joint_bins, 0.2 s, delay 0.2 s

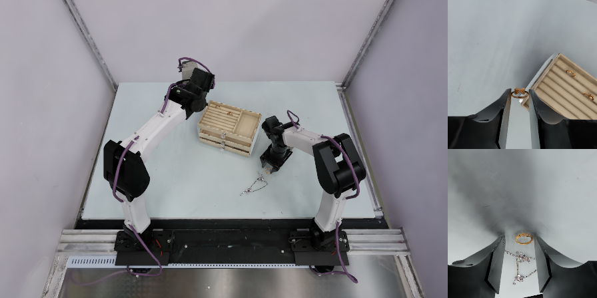R joints 23 106 65 -44 4 65, 289 -158 15, 11 -4 -99, -66 -75 -5, 36. L joints -30 106 101 -42 -36 -32, 449 138 236, 78 22 -59, 28 -96 1, 20. Camera -181 14 952, 51 1 -86, 0 -100 -1

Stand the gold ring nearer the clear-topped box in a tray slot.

128 125 137 115 122 111 112 132 121 94 195 168 155 27
